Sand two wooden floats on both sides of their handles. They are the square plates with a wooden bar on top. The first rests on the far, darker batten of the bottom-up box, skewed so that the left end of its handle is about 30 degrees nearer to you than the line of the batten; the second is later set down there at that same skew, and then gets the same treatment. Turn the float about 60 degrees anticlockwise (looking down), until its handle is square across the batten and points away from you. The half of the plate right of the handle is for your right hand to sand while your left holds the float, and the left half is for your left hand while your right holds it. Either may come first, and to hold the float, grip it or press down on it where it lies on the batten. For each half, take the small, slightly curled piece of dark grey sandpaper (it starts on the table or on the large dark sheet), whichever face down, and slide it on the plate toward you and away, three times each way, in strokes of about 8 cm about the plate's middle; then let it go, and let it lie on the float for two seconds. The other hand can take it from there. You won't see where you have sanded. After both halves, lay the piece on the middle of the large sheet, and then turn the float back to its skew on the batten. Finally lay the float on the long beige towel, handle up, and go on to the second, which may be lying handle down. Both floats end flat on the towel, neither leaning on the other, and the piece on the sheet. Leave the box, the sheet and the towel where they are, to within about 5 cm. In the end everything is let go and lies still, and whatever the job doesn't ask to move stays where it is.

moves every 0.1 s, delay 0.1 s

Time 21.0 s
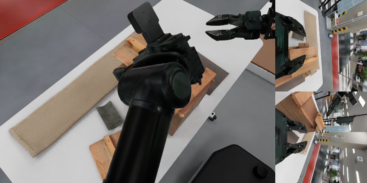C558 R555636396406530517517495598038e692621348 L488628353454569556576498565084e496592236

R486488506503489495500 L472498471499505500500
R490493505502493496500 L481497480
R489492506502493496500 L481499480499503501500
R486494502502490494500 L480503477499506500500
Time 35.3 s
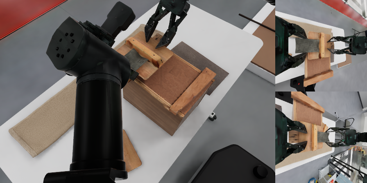C558 R508637377452574453426494567038e621598388 L487638357533585542573505432064e494581251

R501503500 L482495516
R501503500 L488495510499499501490
R501503500 L490495509
R501503500 L497496503498500503490
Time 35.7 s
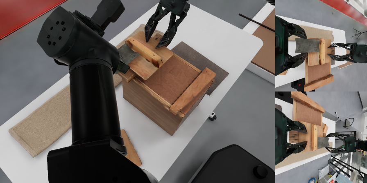C558 R508637377452574453426494567038e621598388 L481638363532586540573505432064e495580257

R501503500 L505497494496500504490
R501503500 L517498484496500504490e497502485
R501503500 L524499477497500503490e496505477
R501503500 L520499484
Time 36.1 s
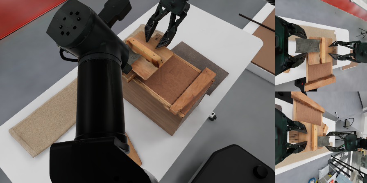C558 R508637377452574453426494567038e621598388 L486638357526590535573505432064e494580255

R501503500 L520498485
R501503500 L524498480499500501490
R501503500 L518497485
R501503500 L513497492
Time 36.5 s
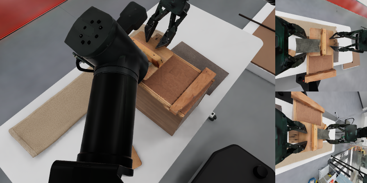C558 R508637377452574453426494567038e621598388 L493639350525591533573505432064e493581248

R501503500 L509497492499500501490
R501503500 L503496498
R501503500 L495496507499501502490
R501503500 L483496516498500502490
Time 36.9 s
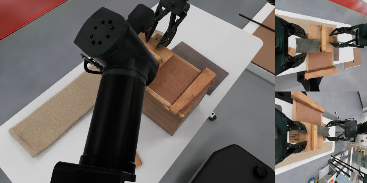C558 R508637377452574453426494567038e621598388 L494639350523592532573505432064e493580249

R501503500 L476495523
R501503500 L481495516
R501503500 L480495515499499501490
R501503500 L477495521
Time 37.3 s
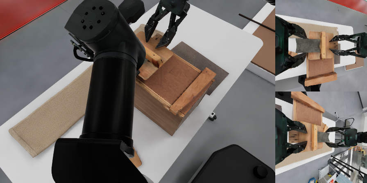C558 R508637377452574453426494567038e621598388 L486639356522593530573505431064e495578257

R501503500 L483495517
R501503500 L488496509499499500490
R501503500 L490496508
R501503500 L497497502498500503490
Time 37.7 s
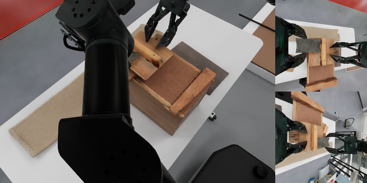C558 R508637377452574453426494567038e621598388 L480638362521594528573504431064e496577263

R501503500 L505498494496499504490
R501503500 L517499484496500504490
R501503500 L525499478497500503490
R501503500 L518498484
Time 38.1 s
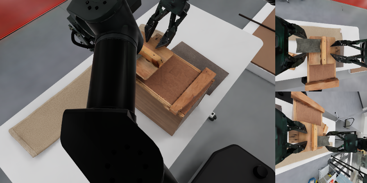C558 R508637377452574453426494567038e621598388 L485639356515596524574505433064e496576262

R501503500 L520499484499502501490
R501503500 L523500479499500501490
R501503500 L520499485
R501503500 L514498491499501500490
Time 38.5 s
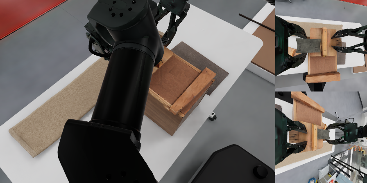C558 R508637377452574453426494567038e621598388 L492639350513597522573505432064e494576257

R501503500 L510497492499501501490
R501503500 L501497500498501501490
R501503500 L490496509498500502490e503499513
R501503500 L479496519e505498521
